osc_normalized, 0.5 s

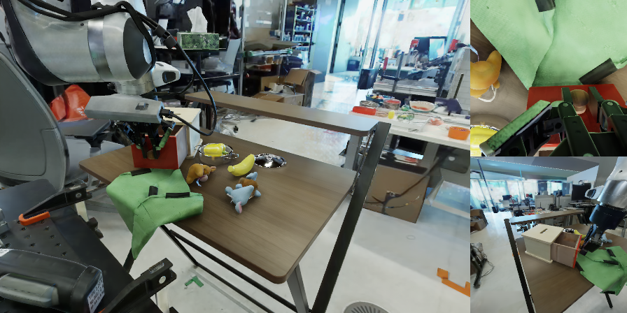R 525 212 63, 18 17 -97, -65 76 1, 23. Camera 239 -348 323, 66 64 -40, 71 -71 3

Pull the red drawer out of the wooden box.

[-0.005, -0.006, -0.003, 0.000, 0.000, 0.000, 1.00]
